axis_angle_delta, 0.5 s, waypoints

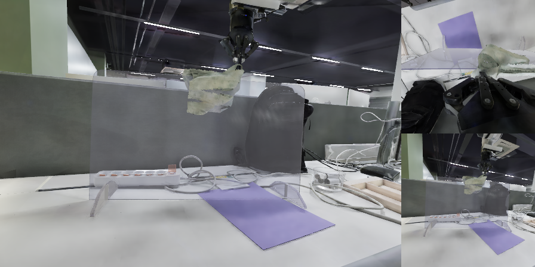R 614 -61 444, -2 2 -100, 26 97 2, 1. Camera 40 309 282, 91 -39 -10, -39 -92 5

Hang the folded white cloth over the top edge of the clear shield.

position: -0.8 -0.1 -1.1; rotation: -0.84 -0.55 -0.06 1.8; gripper: 0.0
